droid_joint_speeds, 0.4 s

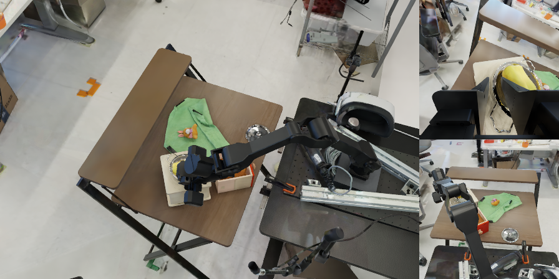R joints 34 136 107 -21 19 3, 530 292 137, 68 7 -73, 33 -92 21, 22. Camera 214 801 1297, 21 -50 -84, -92 -39 0

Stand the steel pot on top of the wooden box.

[0.05, -0.30, -0.03, -0.29, 0.04, 0.05, 0.80]
